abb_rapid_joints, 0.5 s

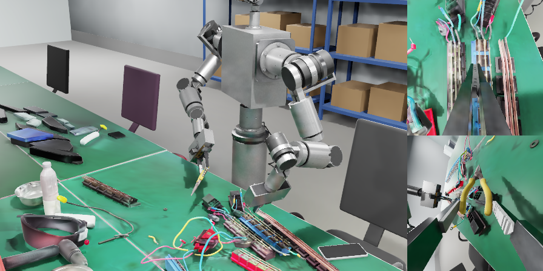R joints 137 -102 -22 62 -10 -12 -43, 280 152 142, 19 84 -52, 29 -55 -78, 46. L joints -71 -75 67 -119 -55 106 87, 199 468 101, 7 -54 -84, -99 -12 0, 0. Camera 859 1738 899, -32 -88 -34, -94 34 0
T_ROB_R: MoveAbsJ [136.9,-101.6,-21.7,61.5,-10.4,-12.1,-43.0], vmax, fine, tool0;
T_ROB_R: g_MoveTo 46.2;
T_ROB_L: MoveAbsJ [-71.2,-75.4,67.0,-118.7,-55.2,106.0,86.6], vmax, fine, tool0;
T_ROB_L: g_MoveTo 0.0;

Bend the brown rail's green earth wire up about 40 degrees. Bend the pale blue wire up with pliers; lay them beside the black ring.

T_ROB_R: MoveAbsJ [133.2,-100.0,-21.8,51.4,-39.1,-15.9,-40.7], vmax, fine, tool0;
T_ROB_R: g_MoveTo 1.2;
